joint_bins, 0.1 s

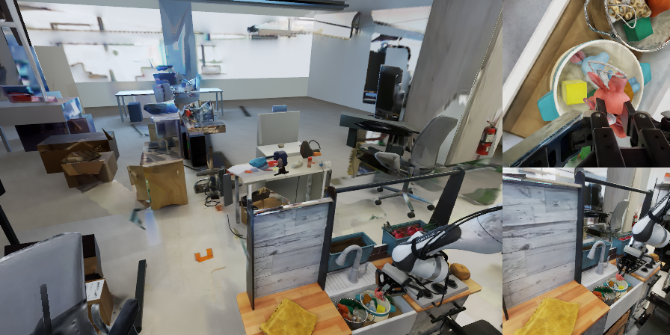R joints -36 65 21 -101 -4 162 33, 597 -86 25, 9 31 -95, 82 52 25, 20. Camera 4 646 972, 89 -21 -41, -23 -97 0

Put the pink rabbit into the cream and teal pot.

128 128 128 128 128 128 128 0
